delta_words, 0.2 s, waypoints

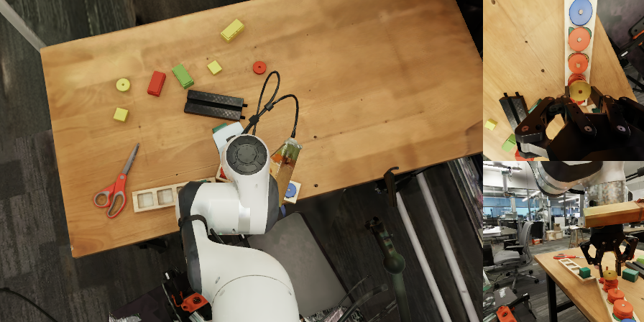R 2 1050 247, 0 99 14, -32 13 -94, 37. Camera 1118, 0 97 26, 100 0 0

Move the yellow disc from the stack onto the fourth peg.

R down 2 away 3 tipaway 0 close 36
